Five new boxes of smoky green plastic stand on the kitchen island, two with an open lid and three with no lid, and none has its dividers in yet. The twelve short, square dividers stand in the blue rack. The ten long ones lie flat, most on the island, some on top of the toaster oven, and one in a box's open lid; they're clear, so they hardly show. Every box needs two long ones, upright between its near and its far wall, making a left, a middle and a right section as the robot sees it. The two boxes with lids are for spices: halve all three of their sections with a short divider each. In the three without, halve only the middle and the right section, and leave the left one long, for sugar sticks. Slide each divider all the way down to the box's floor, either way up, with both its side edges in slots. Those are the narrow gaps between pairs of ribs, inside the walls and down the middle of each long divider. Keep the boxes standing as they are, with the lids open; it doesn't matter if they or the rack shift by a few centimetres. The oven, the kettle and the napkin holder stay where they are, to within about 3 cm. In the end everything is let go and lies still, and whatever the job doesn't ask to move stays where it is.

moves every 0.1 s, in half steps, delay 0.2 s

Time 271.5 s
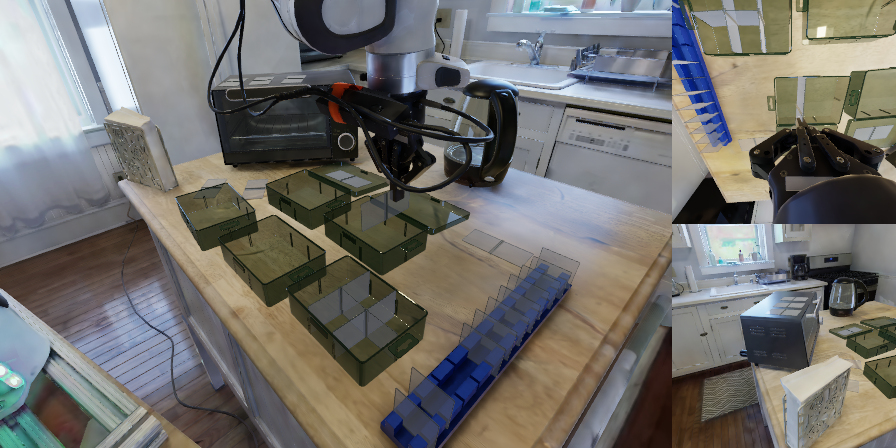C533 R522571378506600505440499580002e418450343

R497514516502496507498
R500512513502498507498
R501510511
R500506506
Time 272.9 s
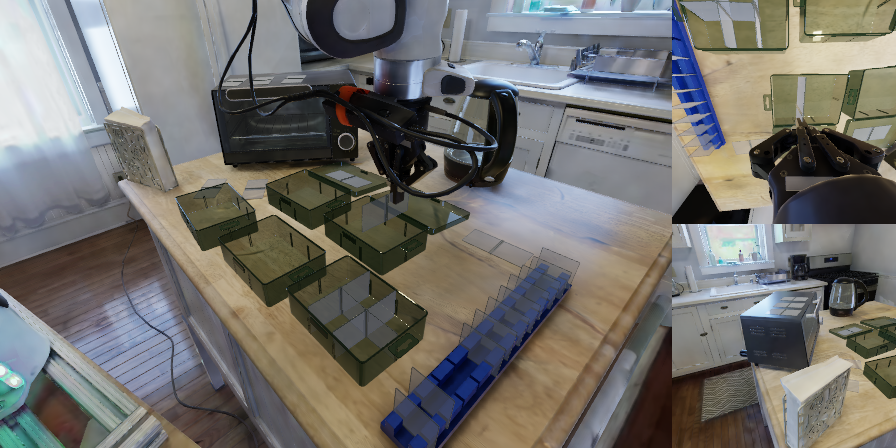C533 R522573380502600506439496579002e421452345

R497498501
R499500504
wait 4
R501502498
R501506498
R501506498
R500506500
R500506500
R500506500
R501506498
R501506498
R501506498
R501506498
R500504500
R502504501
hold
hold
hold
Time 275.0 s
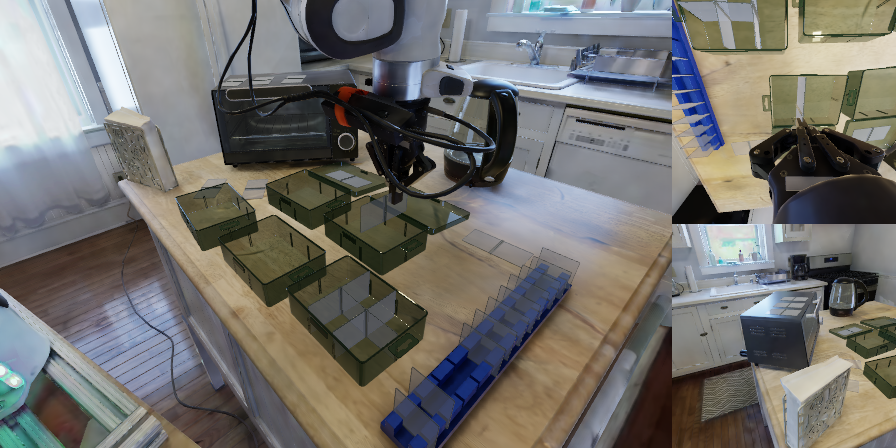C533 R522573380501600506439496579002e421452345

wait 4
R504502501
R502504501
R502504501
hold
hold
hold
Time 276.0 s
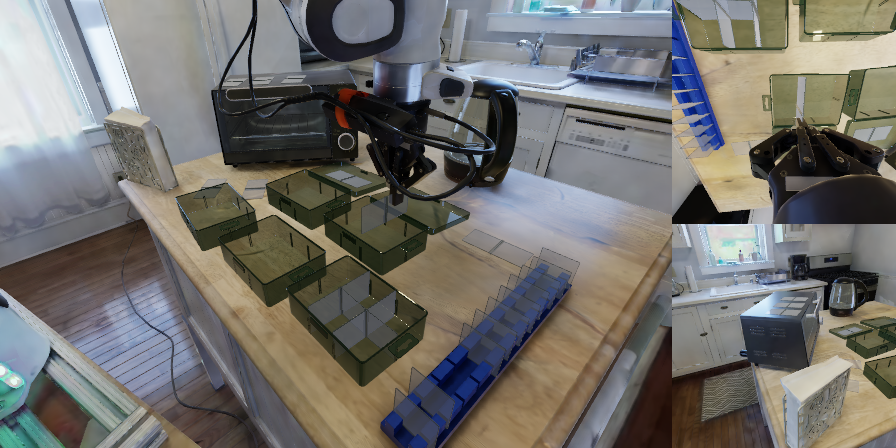C533 R522574380502600506439496579002e421452345

R500502500
R500506500
R500508500
R500510500
R498512499
R498512499
R498512499
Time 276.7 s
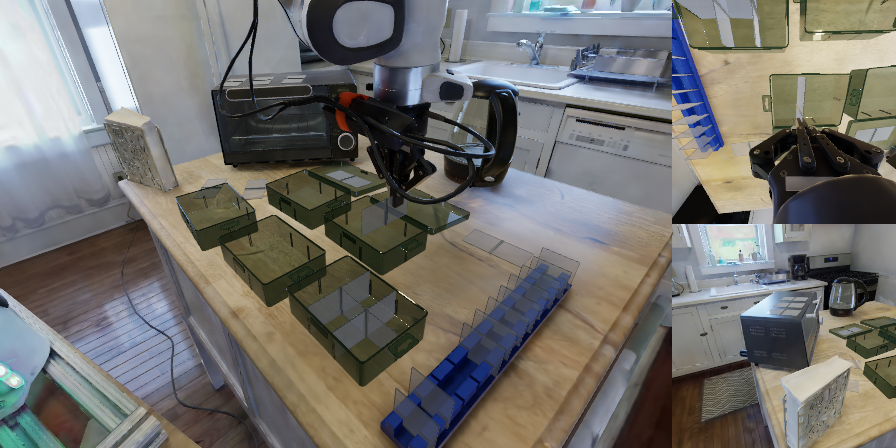C533 R522575380502600506440496580002e421453346

R496512499
R496510499
R496506499
R496502501
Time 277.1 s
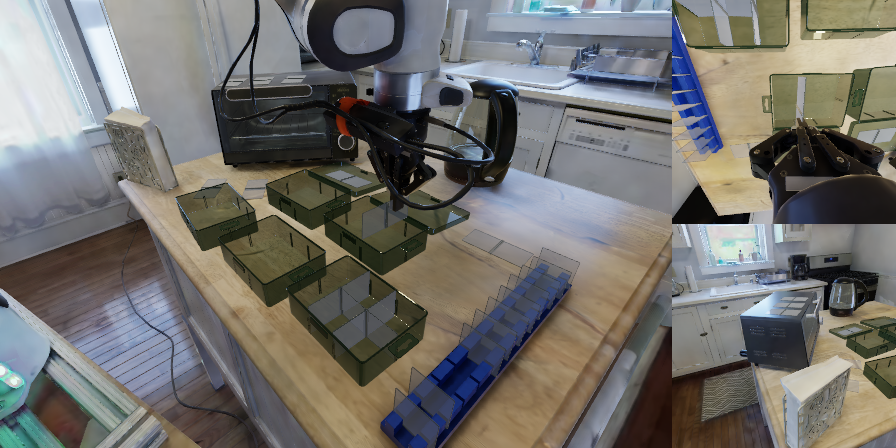C533 R522577380502600506440496580002e422453346

R496500501
R496500501
R496500501
R496500501
R496500501
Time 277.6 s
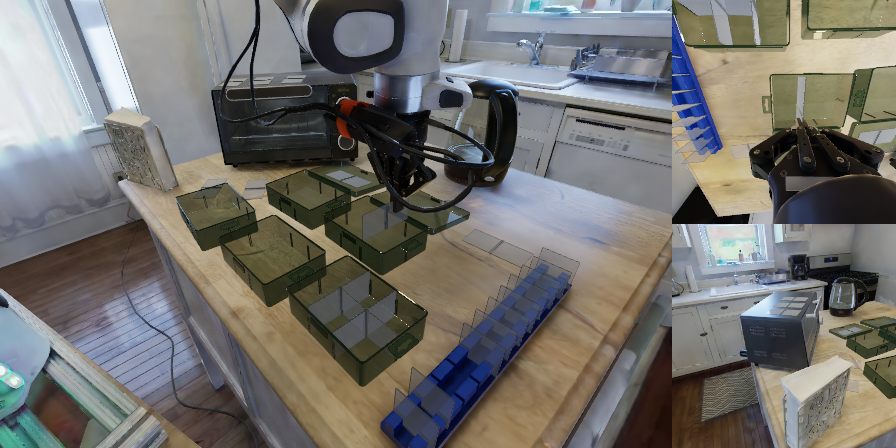C533 R522577380502600506439496580002e422453346

hold
hold
hold
R498496499
R499496497
R498498499
R498502499
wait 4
R500502500
R500504500501498498498
hold
hold
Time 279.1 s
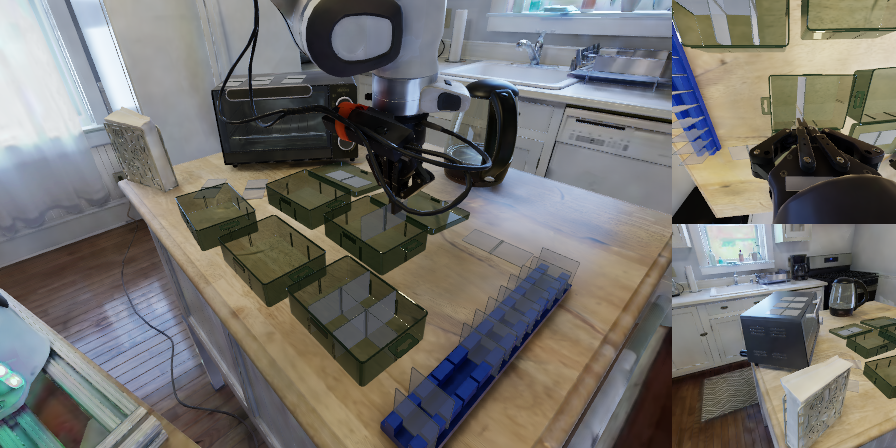C533 R522578380502600507439496579002e422453346

hold
hold
R500500500
R500502500
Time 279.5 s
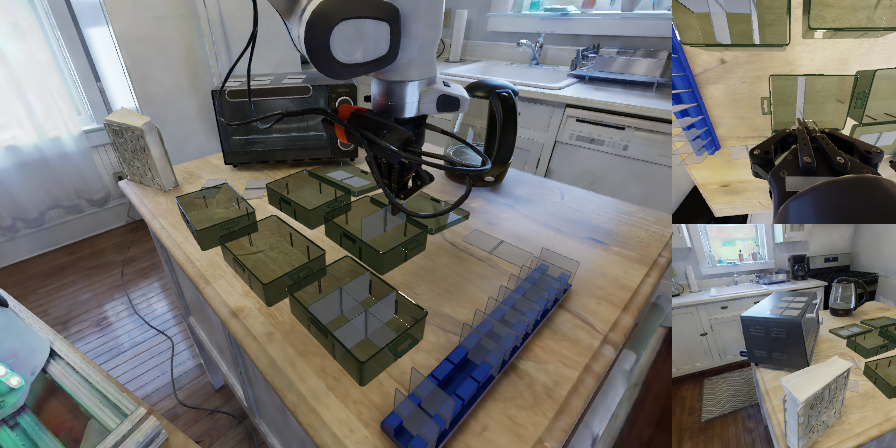C533 R522579380502600507439496579002e422453346

hold
hold
hold
hold
R500504500
R500506500
R500506500
R502504501
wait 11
R503504499
R503506499
R502506501
R502506501
R502504501
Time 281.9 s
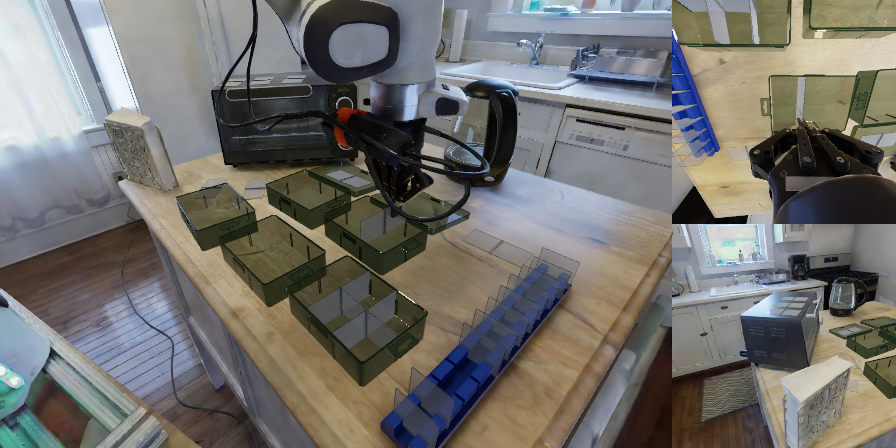C533 R521580380502600507439496579002e423454346

R502504501
R502504501
R502504501
hold
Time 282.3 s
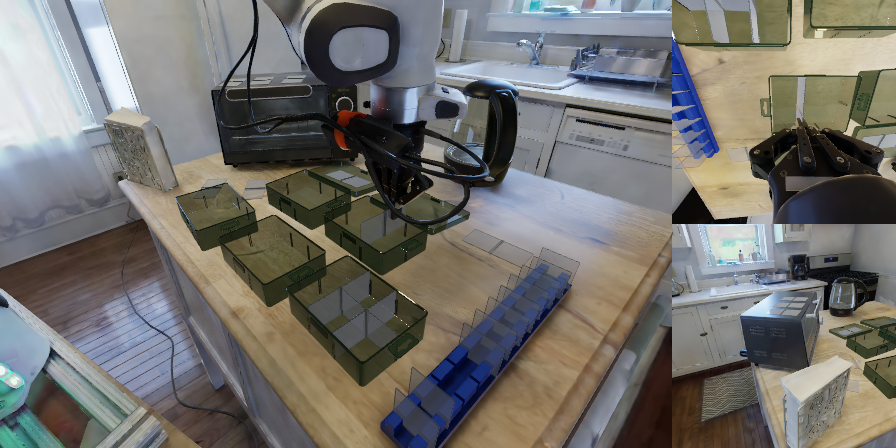C533 R522581380502600507439496579002e423454347

hold
hold
hold
hold
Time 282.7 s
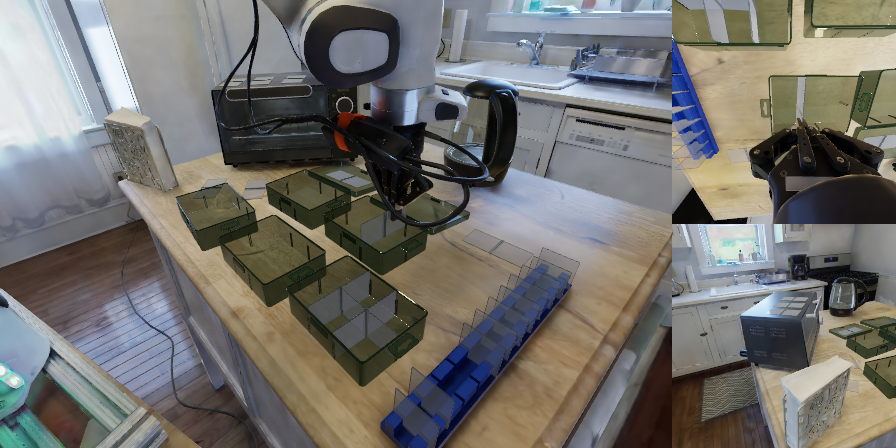C533 R522581380502600507439496579002e423454347

R502502501
R502506501
R502512501
R502518501
R502520501
R502520501
R502518501
R502516501
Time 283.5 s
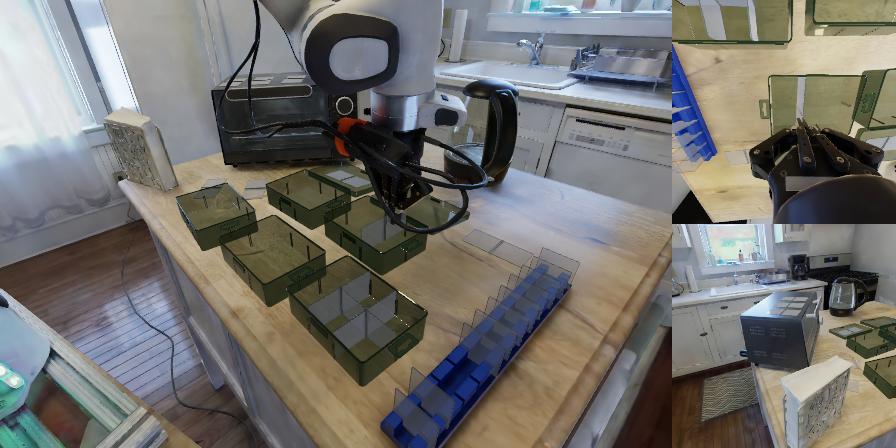C533 R522584380502600507439496579002e424455347

R502512501
R502508501
R502504501500500500520
R502502501500500500520
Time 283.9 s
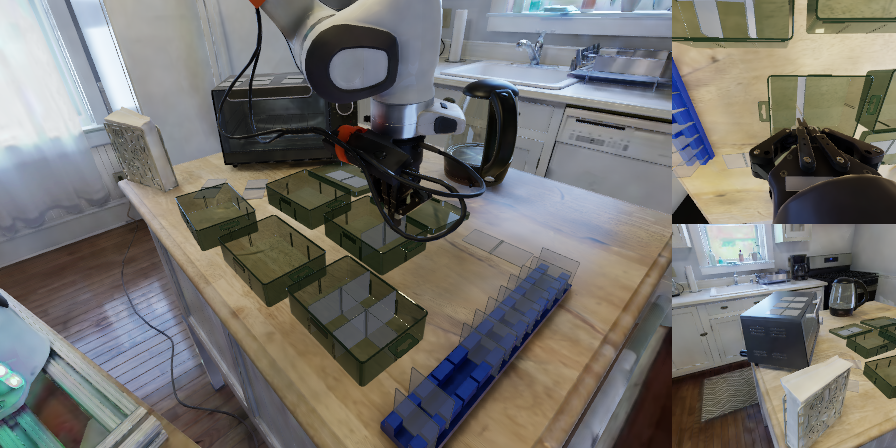C533 R522586380502600507439496579002e425456348

R502500501500500500517
R500500500500500500508
hold
hold
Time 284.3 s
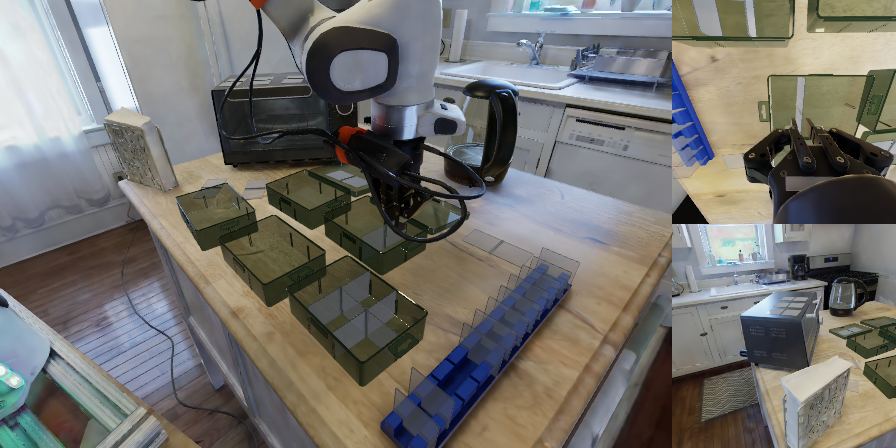C533 R522586380502600507439496579022e425456348

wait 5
R500488500
R500476500
R499448504500498500500
R494424506499494502500
R481418521499482502500
R471422533499470502500
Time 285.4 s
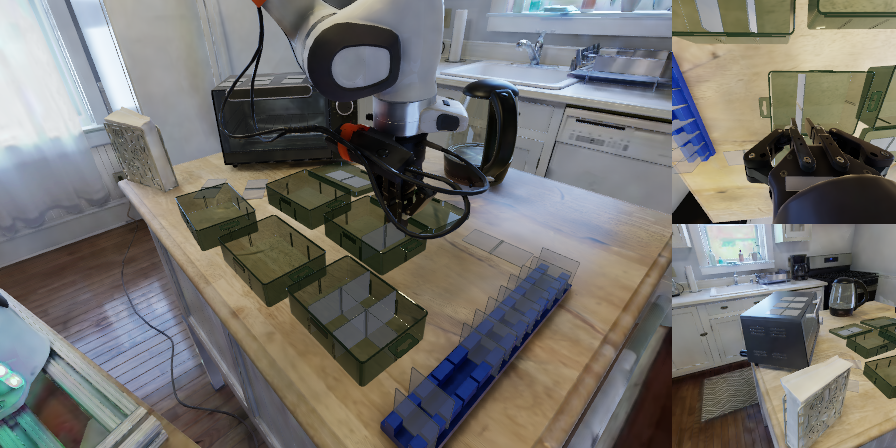C533 R523583381503600508438496579022e424455348

R462442547499458504508
R458462554499452504508
R459474556497448503509
R461478555497446503500
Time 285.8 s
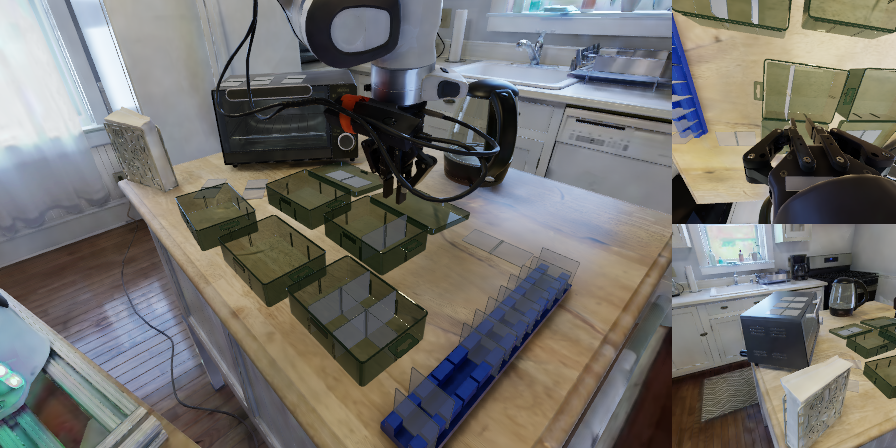C533 R521574389502599511426494566030e422453347

R462478553497444503506
R466478554497444503500
R468478553497444503506
R470480553495444503500
